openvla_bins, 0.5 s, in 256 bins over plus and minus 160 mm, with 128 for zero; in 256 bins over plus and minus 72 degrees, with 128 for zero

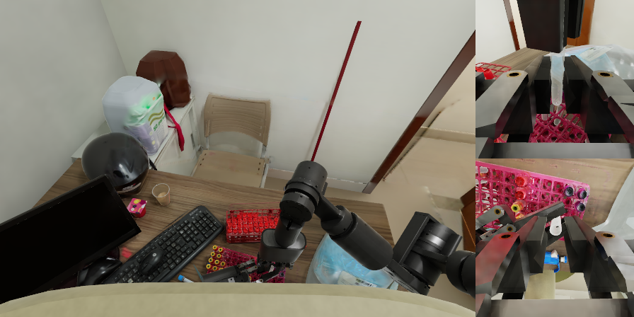R 99 308 647, -1 66 75, 100 7 -5, 16. L 99 336 678, 91 -14 38, 36 71 -61, 10. Base. Camera 865, 1 -68 -73

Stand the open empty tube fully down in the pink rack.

128 128 128 128 128 128 0 128 128 128 128 128 128 0 128 128 128
